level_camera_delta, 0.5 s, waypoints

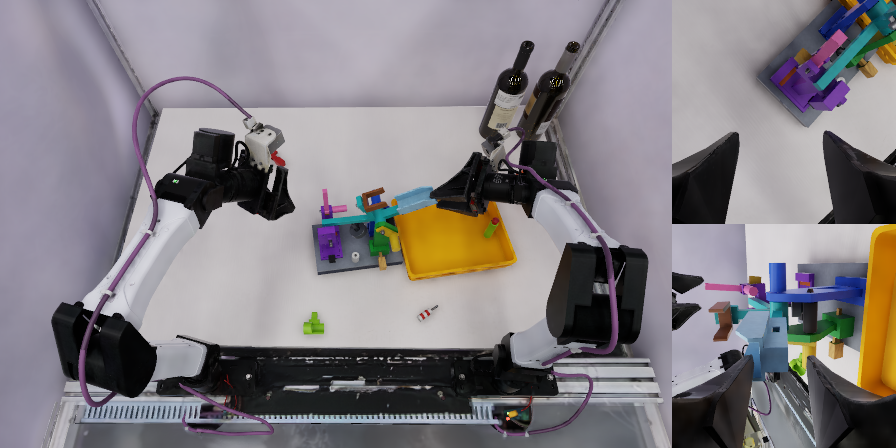R 195 780 500, -83 38 40, 43 90 3, 40. L -134 743 476, 59 65 49, 76 -23 -61, 58. Camera 970, -2 87 49, 100 3 0

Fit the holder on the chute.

R558482503502512485501 L569604360451460526501
